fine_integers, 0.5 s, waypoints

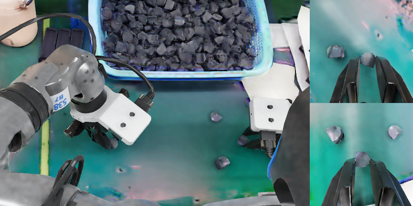R 186 -99 36, 2 50 -87, 100 -9 -3, 16. L 186 133 36, -34 -36 -87, -76 65 3, 18. Camera -4 201 718, 34 -19 -92, -6 -98 18
18567,-9870,3559,-20153,-18336,-5129,1587,18613,13258,3622,11218,-23961,2561,1798

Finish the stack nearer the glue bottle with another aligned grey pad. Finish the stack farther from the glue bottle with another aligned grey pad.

18141,-9126,3905,-17048,-20850,-4393,1146,19948,12669,4171,13913,-22631,3527,1146
